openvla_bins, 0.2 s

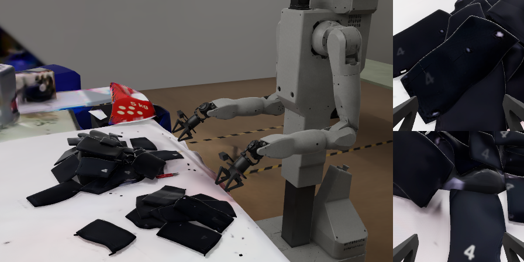R -105 23 2251, -77 64 2, -36 -46 81, 89. L 107 227 1754, -70 71 -12, -34 -18 92, 89. Base. Camera 935, 0 -94 -34

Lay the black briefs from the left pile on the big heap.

128 128 128 128 128 128 252 128 128 128 128 128 128 252 136 127 128
